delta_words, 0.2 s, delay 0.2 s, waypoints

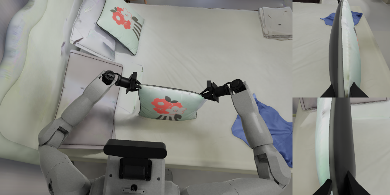R 339 1078 494, -75 66 6, 14 8 99, 17. L -13 1050 527, 91 40 -12, -10 -7 -99, 10. Camera 1434, 1 91 41, 100 -1 0

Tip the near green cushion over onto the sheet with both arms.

R up 3 tipaway 0 close 17 L up 2 away 1 tipaway 1 ccw 1 close 10
